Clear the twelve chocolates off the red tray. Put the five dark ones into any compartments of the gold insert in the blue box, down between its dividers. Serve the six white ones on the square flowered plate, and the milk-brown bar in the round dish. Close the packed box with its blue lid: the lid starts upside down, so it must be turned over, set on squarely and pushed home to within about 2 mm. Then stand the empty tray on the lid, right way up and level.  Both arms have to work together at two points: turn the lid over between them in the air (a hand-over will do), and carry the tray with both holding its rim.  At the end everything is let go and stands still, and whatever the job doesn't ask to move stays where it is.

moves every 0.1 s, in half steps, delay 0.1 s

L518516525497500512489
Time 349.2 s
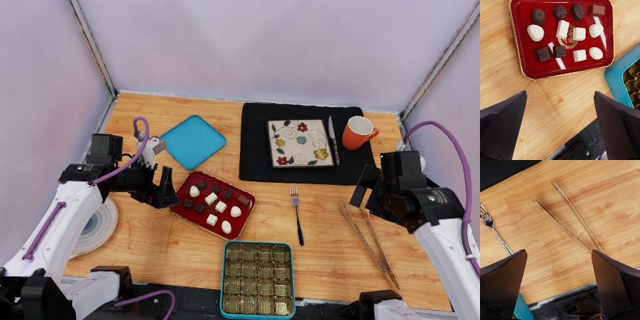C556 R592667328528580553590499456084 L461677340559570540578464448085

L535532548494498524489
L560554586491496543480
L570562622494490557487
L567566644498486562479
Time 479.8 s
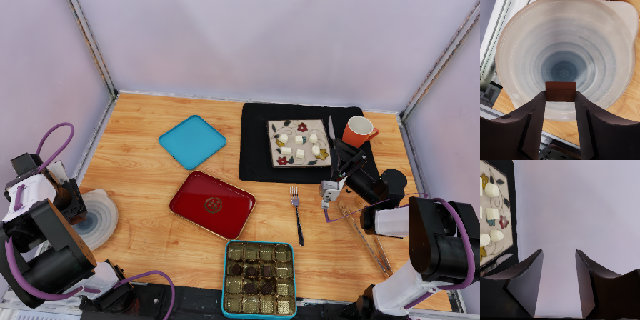C556 R575667375435500576500400500043 L395699334482594527587502550036

L503494510506506500490
L501494508504504500490
L500494506
L498494504
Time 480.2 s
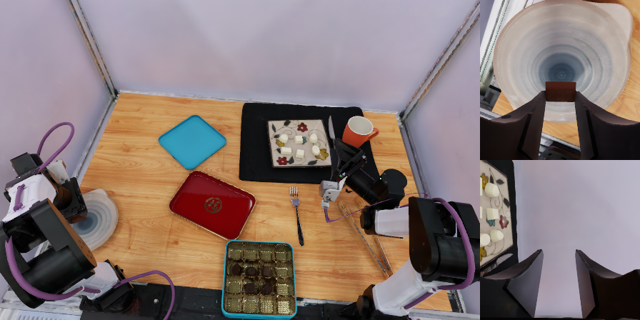C556 R575667375435500576500400500043 L395699335483594529588501548036

L498494502
L498494502
L498496502
L498496502
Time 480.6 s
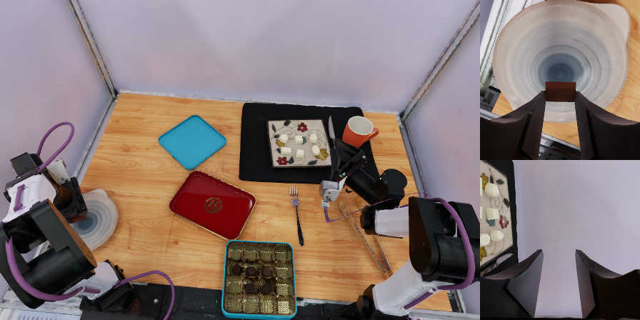C556 R575667375435500576500400500043 L395699335483594530588501547036

hold
hold
hold
hold
hold
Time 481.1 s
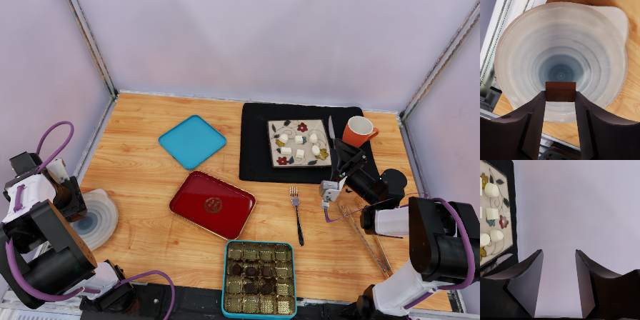C556 R575667375435500576500400500043 L395698335483594531588501547036

hold
L500518498
L500534498
L500546498
L504558494
L505556492
L505546492
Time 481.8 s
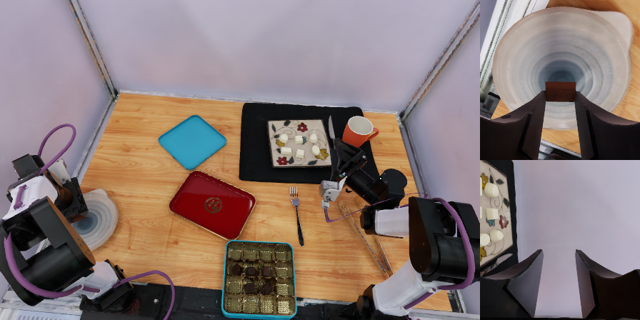C556 R575667375435500576500400500043 L394703336482593531588501547036

L504536494
L506530494
L507528490496500498514
L507524490496500498511
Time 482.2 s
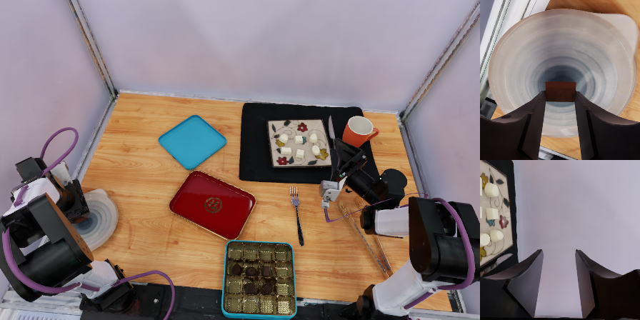C556 R575667375435500576500400500043 L394704337481593532588501547037

L509524487496500496509
L509522487496500496500
L511488485494500496500
L511450485494500496500
